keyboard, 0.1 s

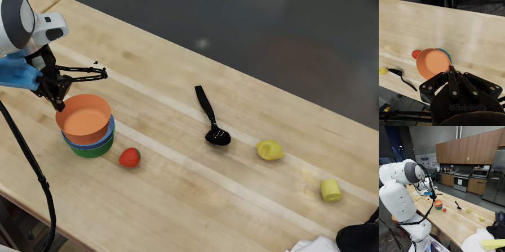R -286 787 672, 19 98 -10, -91 21 34, 2. Camera 897, 0 79 62, 100 0 0

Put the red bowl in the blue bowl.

> f5 x2
